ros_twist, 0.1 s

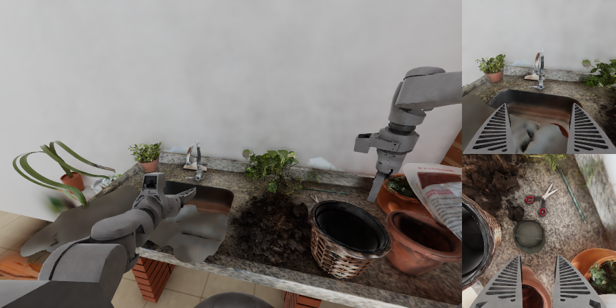R 284 -481 189, 8 -11 -99, 75 -64 13, 66. L 288 214 185, 92 -3 -40, -2 -100 1, 119. Base. Camera -237 23 608, 89 0 -46, 0 -100 1

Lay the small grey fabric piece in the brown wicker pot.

right_twist: {linear: {x: 0.102, y: -0.039, z: -0.189}, angular: {x: 0.16, y: 0.06, z: -0.50}}
right_gripper: {position: 0.040}
left_twist: {linear: {x: 0.000, y: 0.000, z: 0.000}, angular: {x: 0.00, y: 0.00, z: 0.00}}
left_gripper: {position: 0.118}
cmd_vel: {linear: {x: 0.000, y: 0.000}, angular: {z: 0.00}}
